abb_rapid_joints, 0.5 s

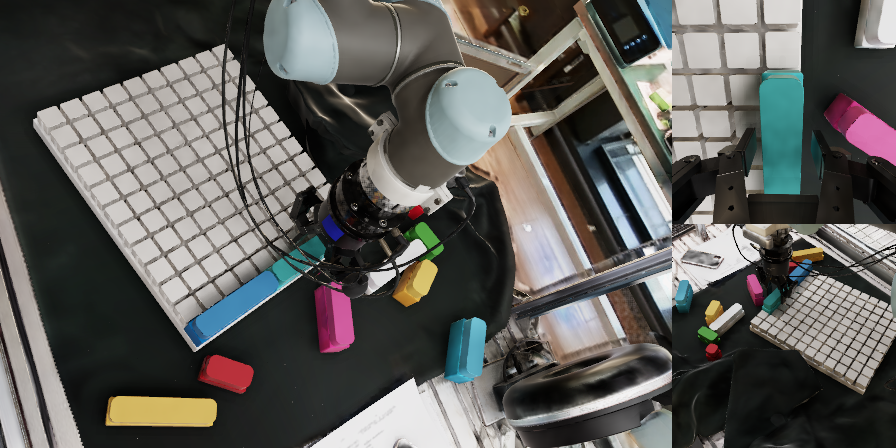R joints -10 -70 87 -106 -90 -114, 626 -7 65, 0 0 -100, 97 25 0, 50. Camera 775 -386 768, -21 52 -83, 40 82 41
MoveAbsJ [-10.0,-69.5,86.7,-106.1,-90.5,-113.9], vmax, fine, tool0;
g_MoveTo 50.3;

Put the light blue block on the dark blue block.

MoveAbsJ [-3.4,-61.1,65.2,-93.0,-90.5,-118.8], vmax, fine, tool0;
g_MoveTo 50.8;
